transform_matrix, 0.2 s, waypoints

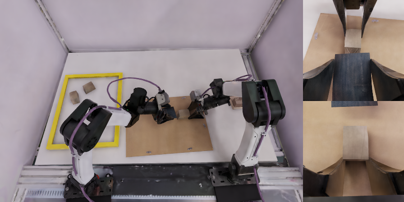R 306 -169 22, -7 88 -46, 100 7 -1, 38. L 301 -68 71, 9 -96 -28, -99 -10 3, 65. Camera -98 30 856, 51 -1 -86, -7 -100 -3
right matrix: -0.028 0.997 -0.067 0.306 0.460 0.072 0.885 -0.169 0.887 -0.006 -0.461 0.022; gripper: 0.038
left matrix: 0.055 -0.995 0.087 0.301 -0.271 -0.098 -0.957 -0.068 0.961 0.029 -0.275 0.071; gripper: 0.065

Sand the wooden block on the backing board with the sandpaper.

right matrix: -0.022 0.998 -0.062 0.306 0.474 0.065 0.878 -0.171 0.880 -0.010 -0.475 0.020; gripper: 0.000
left matrix: 0.037 -0.996 0.083 0.302 -0.253 -0.090 -0.963 -0.069 0.967 0.015 -0.255 0.074; gripper: 0.024
